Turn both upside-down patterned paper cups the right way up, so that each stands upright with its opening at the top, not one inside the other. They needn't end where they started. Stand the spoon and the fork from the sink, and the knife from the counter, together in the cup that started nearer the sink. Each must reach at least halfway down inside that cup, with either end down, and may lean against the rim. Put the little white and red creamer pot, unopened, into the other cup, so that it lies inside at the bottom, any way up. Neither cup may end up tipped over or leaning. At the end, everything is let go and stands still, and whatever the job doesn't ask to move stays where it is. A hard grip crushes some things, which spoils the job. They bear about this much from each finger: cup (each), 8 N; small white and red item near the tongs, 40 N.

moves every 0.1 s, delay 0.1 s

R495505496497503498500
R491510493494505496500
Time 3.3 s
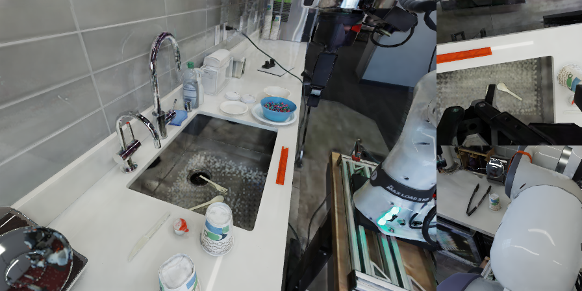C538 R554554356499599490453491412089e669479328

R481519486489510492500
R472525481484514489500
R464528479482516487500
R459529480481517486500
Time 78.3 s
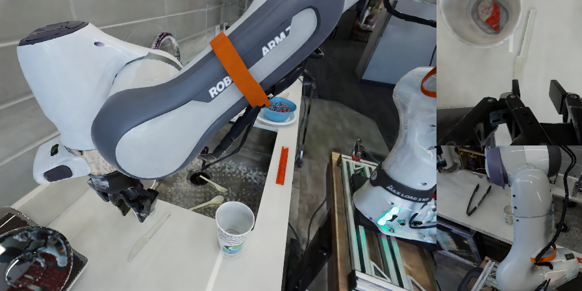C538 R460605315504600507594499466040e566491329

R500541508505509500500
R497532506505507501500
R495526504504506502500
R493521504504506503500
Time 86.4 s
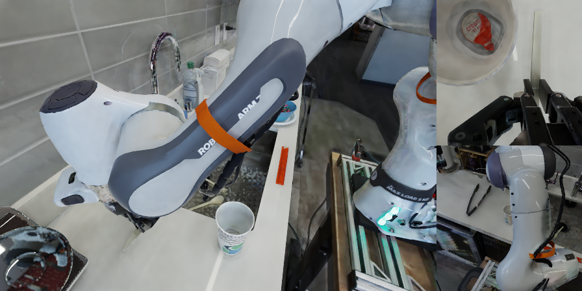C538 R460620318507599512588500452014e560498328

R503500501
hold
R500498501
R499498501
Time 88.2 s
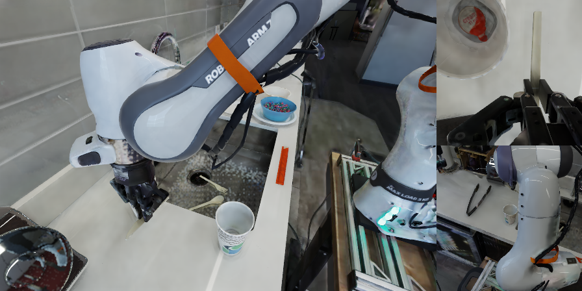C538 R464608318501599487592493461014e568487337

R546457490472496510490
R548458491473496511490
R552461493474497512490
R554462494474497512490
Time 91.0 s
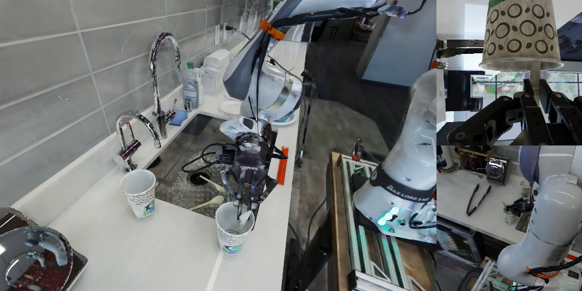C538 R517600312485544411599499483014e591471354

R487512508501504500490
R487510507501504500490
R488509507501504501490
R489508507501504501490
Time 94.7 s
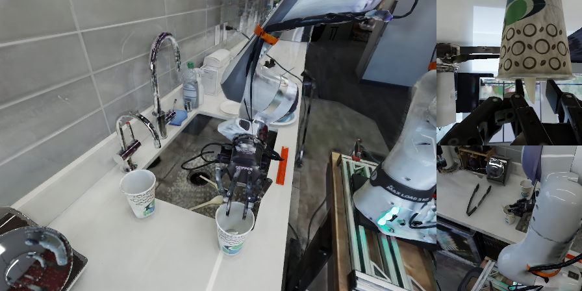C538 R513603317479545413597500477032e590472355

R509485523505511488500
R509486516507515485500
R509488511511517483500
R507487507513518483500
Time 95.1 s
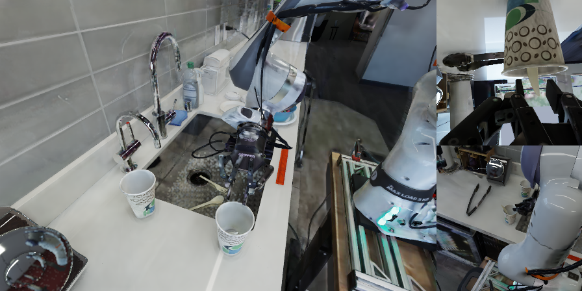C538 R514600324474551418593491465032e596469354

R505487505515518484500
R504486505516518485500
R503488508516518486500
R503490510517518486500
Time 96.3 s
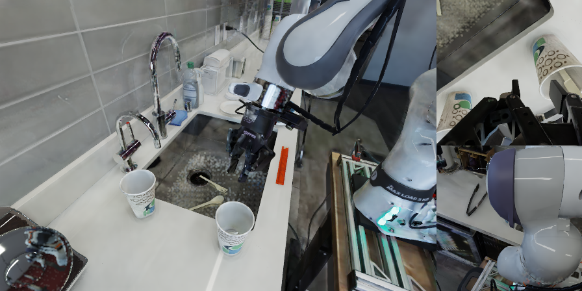C538 R514597341474593473550489414040e618464342

R488525528508515489500
R484529527505514490500
R481531528504515490500
R481531527504514490500
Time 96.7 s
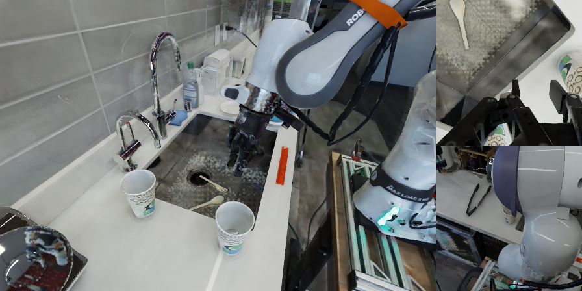C538 R514602350480597484536492407040e613464344

R479534529503515490500
R479537531502515490500
R479538533502515490500
R479541535501516490500
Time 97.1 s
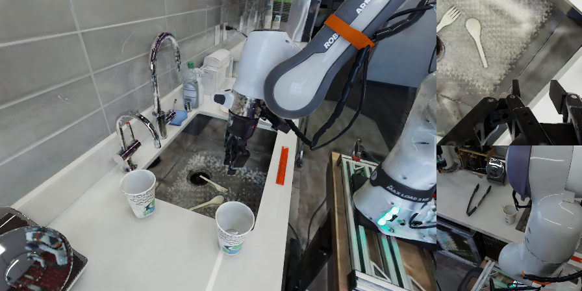C538 R511609359487599491521493402040e603466349

R480544536501516490500
R480545537501516490500
R484537527500511492500
R485537526500511491500
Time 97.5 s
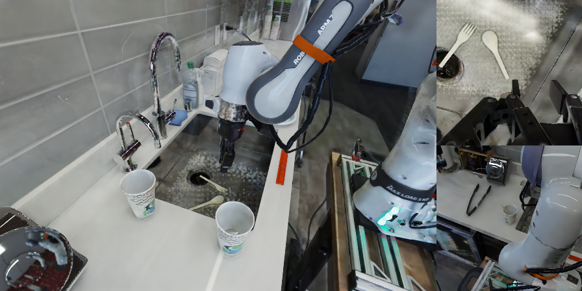C538 R508617369492599493504494400040e592471355

R485538527500512491500
R485541532500514490500
R488536526500511491500
R488539527500511490500
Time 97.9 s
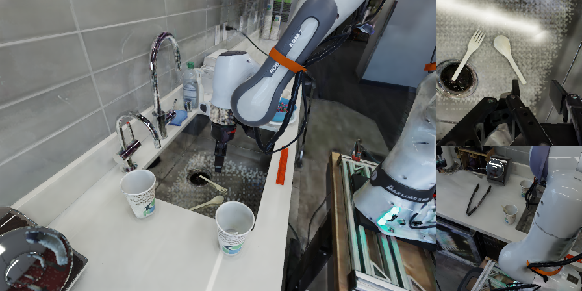C538 R505625377497600493490493401040e584476360

R488542529500512490500
R487545533500513489500
R489540528501510490500
R489542529500511490500e465538520
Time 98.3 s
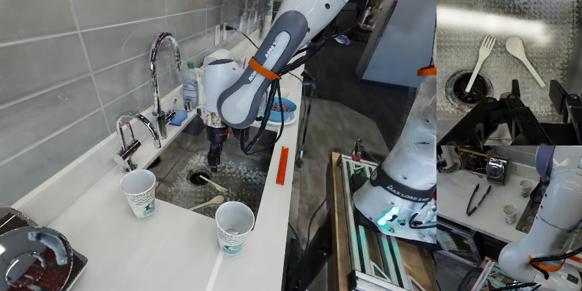C538 R502634386503600492475493403040e575483365

R489544530500512490500e466541520
R489547533500514490500
R491541530500511491500
R491544531500511491500
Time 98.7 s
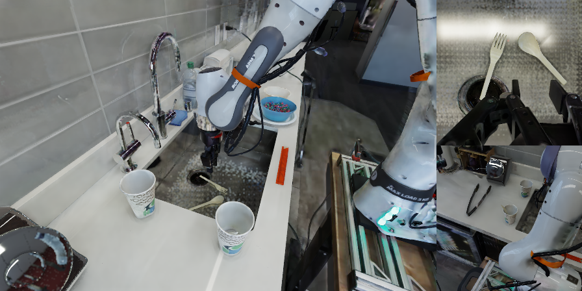C538 R500641393507599490464493407040e569490369

R491546531500512490500
R491547532499513490500
R492543528499511491500
R493541524499510492500
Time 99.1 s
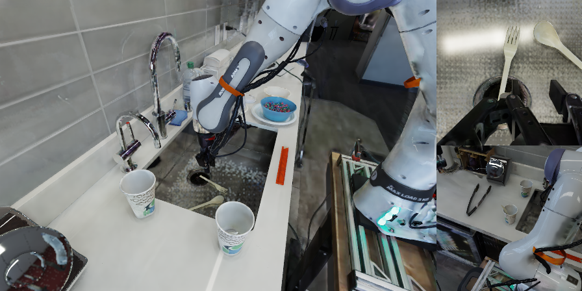C538 R498650401511599489452495412040e564499374

R494538519499510493500
R495534515499509493500
R496531513499507493500
R497528511499506494500
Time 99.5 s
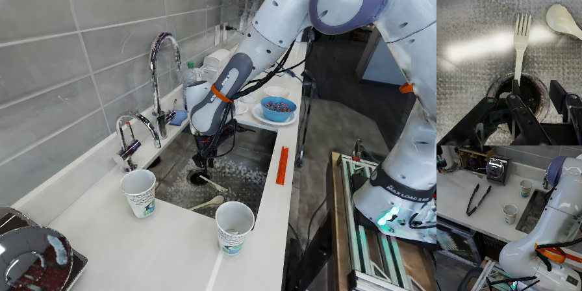C538 R496657406514598487444497417040e560507377

R498525509499505495500
R499523508499505495500
R500522507499504495500
R500522507499504495500
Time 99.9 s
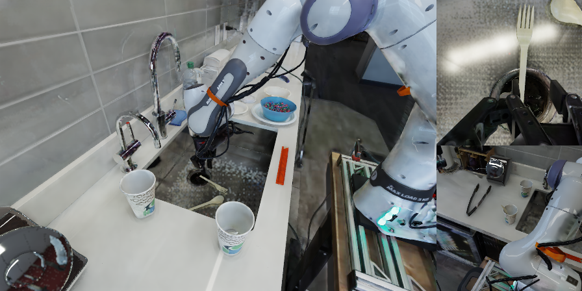C538 R495661409515598486440498420040e558512379

R501522506499504495500
R502520504499503495500
R502517503499502496500
R503515502500501496500
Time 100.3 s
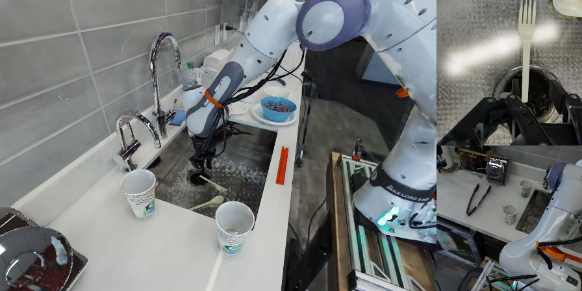C538 R494663411516598485438498421040e557514379

R503514501500501496500
R504513500500501496500
R504513500500501496500
R503512501500500497500
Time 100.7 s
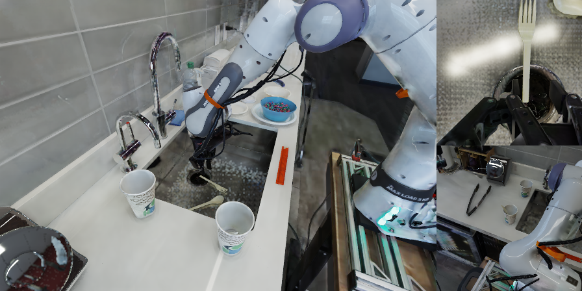C538 R495663411517597485438499422040e557516380

R501509500
R500505500
hold
hold
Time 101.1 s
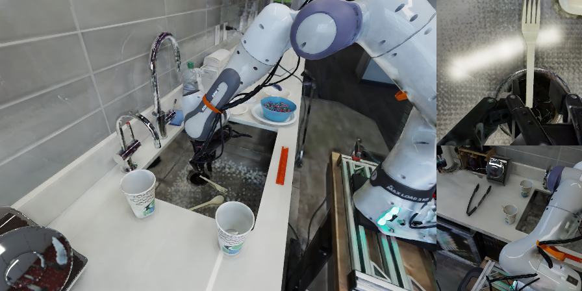C538 R495667411519597485438500422040e555518379

R500497500
R501497500
R502498499
R502498499
R502498499
R502498499
R502498499
R502498499
R502498499
R502498499
R502498499
R502498499
R501498499
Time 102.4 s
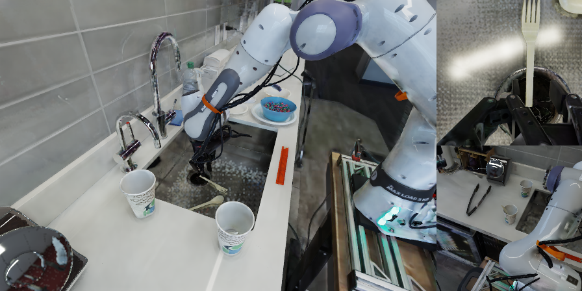C538 R495667411519597485438500422040e555519379

hold
hold
hold
hold
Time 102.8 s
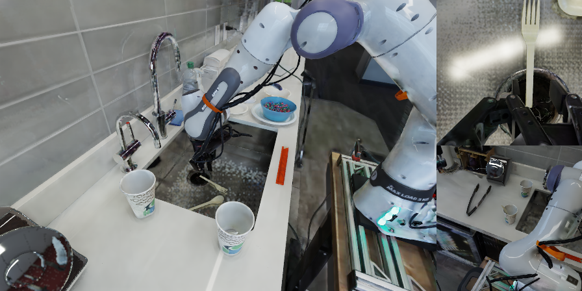C538 R496666411520597485438500422040e555518379

hold
R499504500
R499507499
R499508499
R498510499
R497513499500499500500
R496513499
R495515499
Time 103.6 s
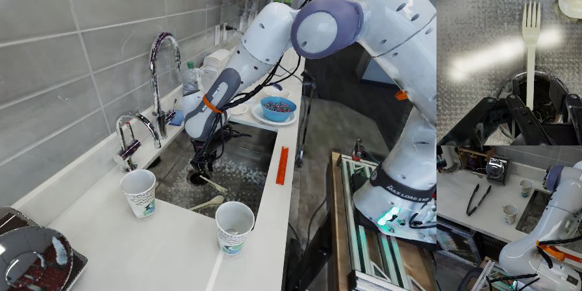C538 R496667410520597485438501422040e555518379

R494517500
R493516500
R492518501
R491519502
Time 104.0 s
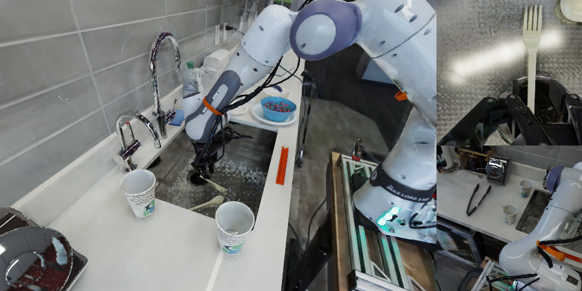C538 R497668410521596484438501422040e555519379

R490518502
R489519503
R489520503
R489518503
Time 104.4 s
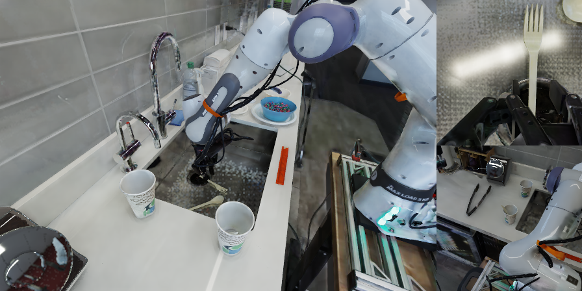C538 R498670409521596484438501422040e555520379

R489519503
R489520503
R489519503
R489519503
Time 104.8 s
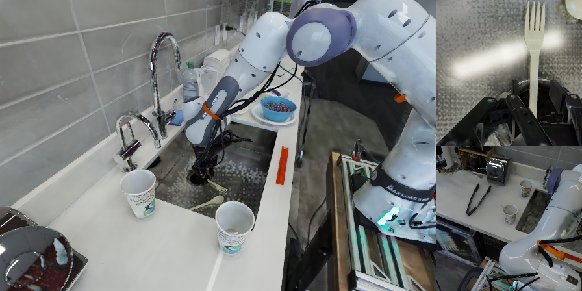C538 R498672409522596484438501422040e554522380

R489518503
R489518503
R489518503
R489518503
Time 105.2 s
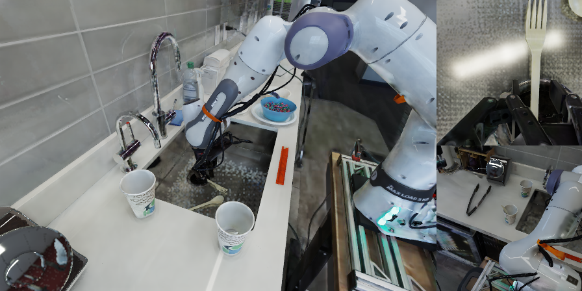C538 R498675409522596484438501422040e554524380

R489519503
R490519503
R490519503
R490519502
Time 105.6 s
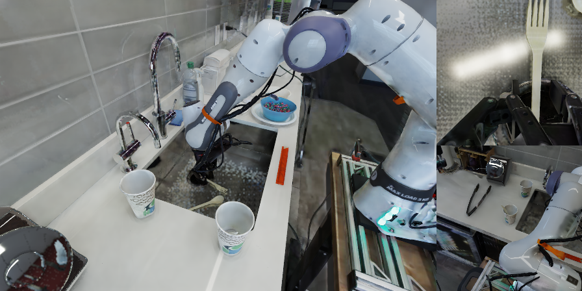C538 R498676409522596484438501422040e553525380

R490520502
R500500500500500500500
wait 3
R500500500500500500460
R500499500500500500460
R500499500500500500464
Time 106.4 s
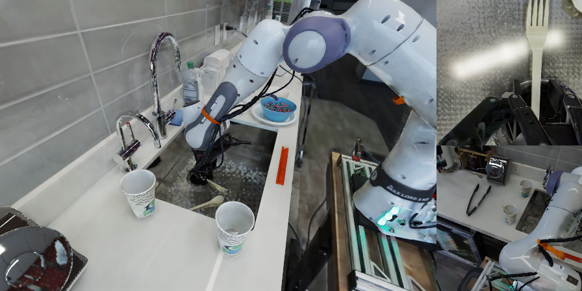C538 R497676410521596484438501422031e553525380

R501499500500500500474
R501500500500500500484
R501500500500500500491
R500493500500500500491
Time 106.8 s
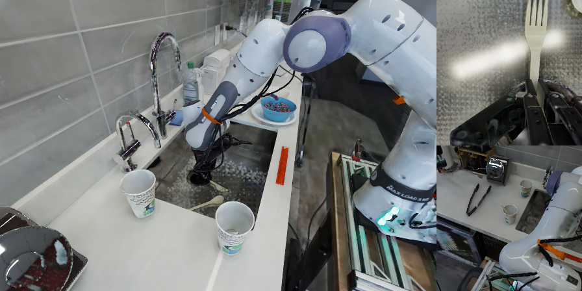C538 R498676409521596484438501422009e554525380

R500487500500500500491
R500470500
R500455500
R502460499
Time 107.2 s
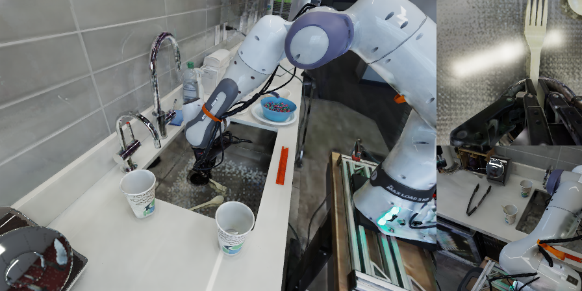C538 R497672410521597484438501422009e554522380

R503471499
R505486499
R505497499
R504502500
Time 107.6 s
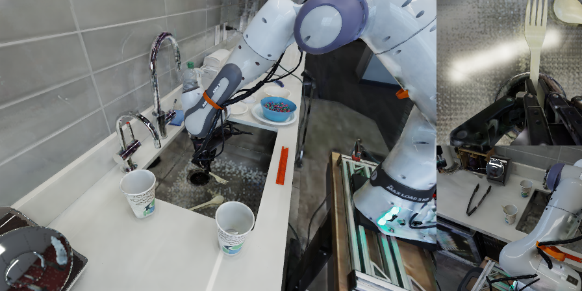C538 R497663409520597484438500422009e556515379

R503502501
hold
R499500502
R499500502
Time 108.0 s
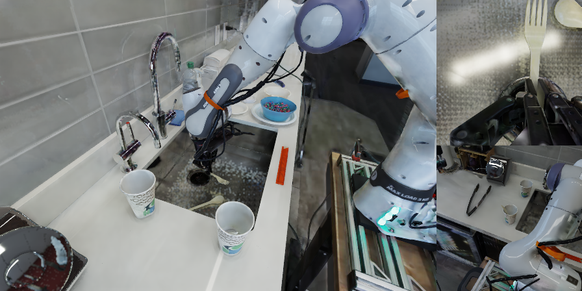C538 R498663409521596484438500422009e556515379

R499500502
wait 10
R500490497500496502491
R501478494499493504491
R503458482498486507491
R507441470497479510491
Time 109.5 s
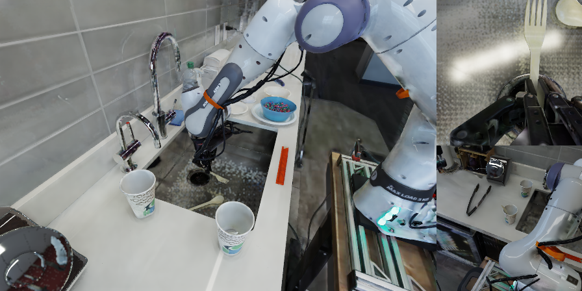C538 R497662409521597485440501420009e557513378

R511430457496475512491
R515426449496473513491
R517445460497480510491
R520448459497480511491
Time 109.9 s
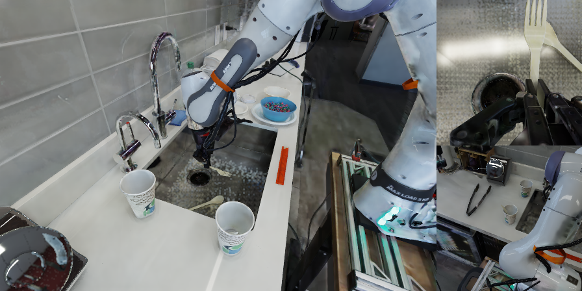C538 R496645399516598486459493409009e564499373

R520449457497478512491
R520445450496475514491
R519439445496474515491
R520436442495474517491
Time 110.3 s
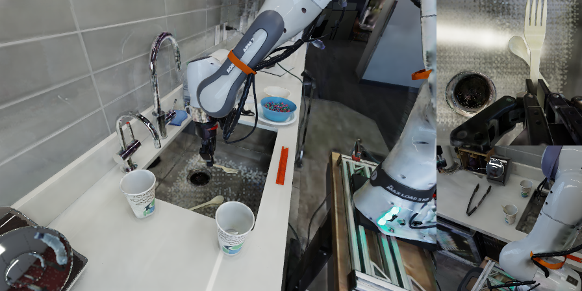C538 R499631386511598485480488403009e574486368

R520436440494475518491
R520438440494476518491
R521441442494477519491
R520445444493477519491
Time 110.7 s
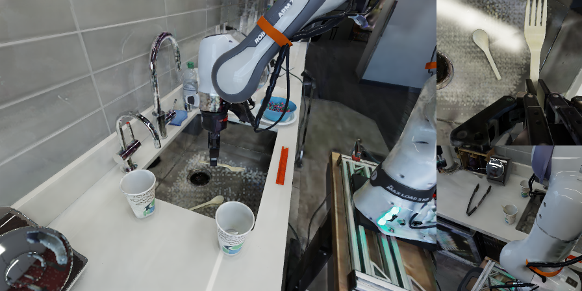C538 R501611365501598478510479403009e590473358

R519447445493478520491
R519451447493478520491
R519453448493478520491
R518456448492479520491
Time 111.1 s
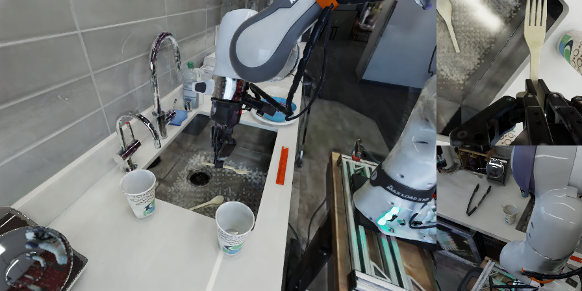C538 R504596347490594468535474410009e605466348

R516458449491480520491
R515462451490480520491
R513466454490481520491
R512470458489481520491
